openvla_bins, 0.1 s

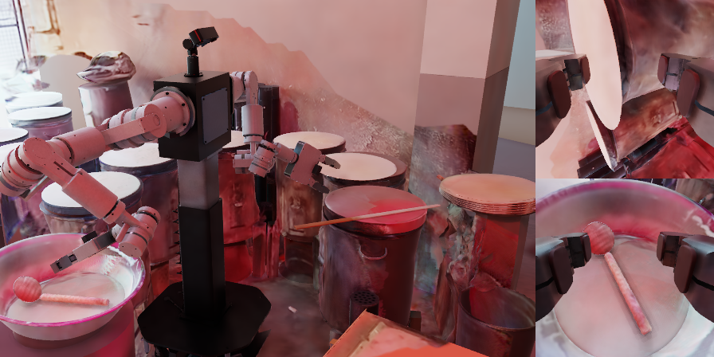R -642 265 1647, -71 36 61, 54 -28 80, 101. L 276 -2 2212, 61 27 74, -43 90 3, 102. Camera 1569, 0 -94 -34

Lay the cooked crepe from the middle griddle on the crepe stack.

128 128 128 128 128 128 254 122 125 130 130 129 121 255
